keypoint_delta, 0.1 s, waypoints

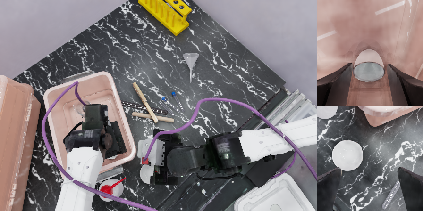R 1 678 49, -74 67 7, 7 -3 100, 89. L -152 737 74, -6 99 15, 94 1 34, 57. Camera 776, 0 95 30, 100 -1 0

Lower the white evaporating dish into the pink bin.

R482507475504494490490498482 L499500500506499502497500500
